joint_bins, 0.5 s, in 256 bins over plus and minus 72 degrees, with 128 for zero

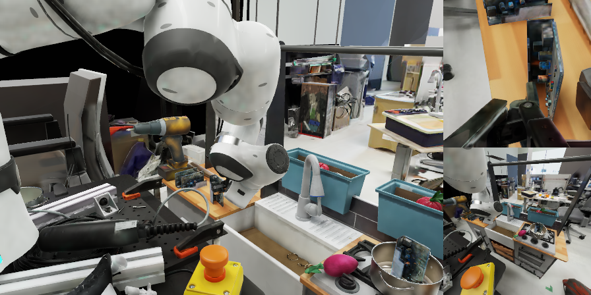R joints -42 80 46 -105 20 160 55, 584 201 68, 11 81 -57, 99 -14 -1, 38. Camera 70 -558 512, 53 79 -31, 83 -56 0

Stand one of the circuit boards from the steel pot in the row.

126 138 128 139 134 112 117 106
